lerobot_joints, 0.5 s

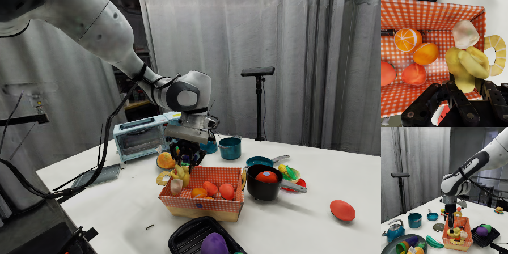R joints -15 27 8 -110 6 121 -37, 549 -35 121, -26 18 -95, -41 87 28, 39. Camera 174 -476 471, 67 67 -31, 66 -73 -15
{"j1.pos": -14.7, "j2.pos": 27.1, "j3.pos": 8.3, "j4.pos": -109.9, "j5.pos": 5.9, "j6.pos": 121.0, "j7.pos": -36.5, "grip.pos": 45}

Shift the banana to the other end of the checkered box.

{"j1.pos": -15.2, "j2.pos": 35.2, "j3.pos": 8.9, "j4.pos": -106.8, "j5.pos": 6.0, "j6.pos": 123.9, "j7.pos": -38.6, "grip.pos": 4}
